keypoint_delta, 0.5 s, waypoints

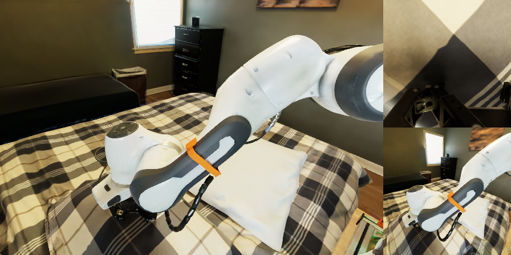R -142 563 343, -1 100 0, 100 1 -1, 63. Camera 768, 3 52 85, 100 -5 0

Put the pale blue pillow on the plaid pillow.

R501499499485500500520499501
